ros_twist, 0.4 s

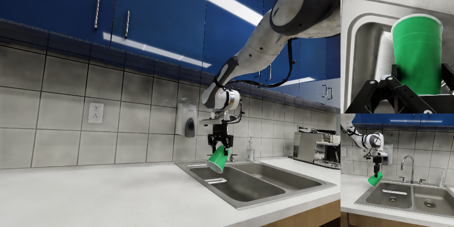R 585 -93 152, -10 1 -100, 97 21 -9, 66. Camera 29 450 297, 92 -40 6, -40 -91 8

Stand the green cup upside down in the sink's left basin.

twist: {linear: {x: -0.032, y: -0.216, z: -0.106}, angular: {x: -0.81, y: -0.15, z: -0.02}}
gripper: {position: 0.066}
